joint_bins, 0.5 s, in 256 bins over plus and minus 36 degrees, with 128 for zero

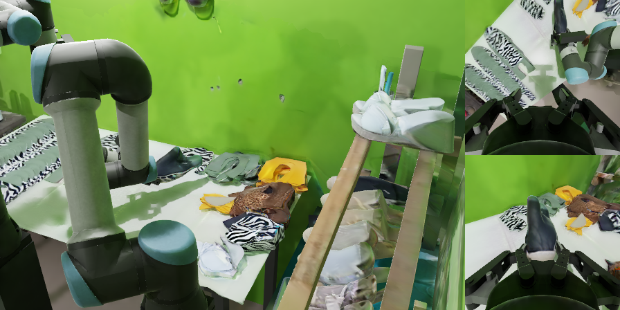R joints -137 -52 121 -176 -141 68, 435 53 84, 67 -43 -61, -54 -84 0, 59. L joints -203 -117 116 -89 -90 17, 328 286 371, 0 0 -100, -64 -77 0, 85. Camera -633 -706 937, 78 35 -52, 41 -91 0

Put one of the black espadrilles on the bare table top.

140 152 111 123 132 130 56 128 128 128 128 128 128 255
